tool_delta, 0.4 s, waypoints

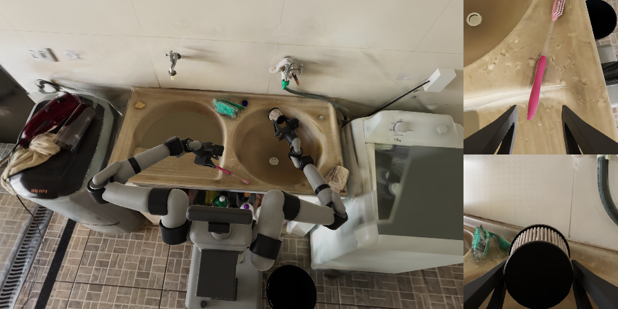R 230 1066 759, -47 -7 88, 88 0 47, 56. L -73 1095 541, 55 82 -14, -25 0 -97, 41. Camera 1182, 0 88 47, 100 0 0

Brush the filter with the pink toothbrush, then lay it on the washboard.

R500500500500500500489 L502498519495500507496
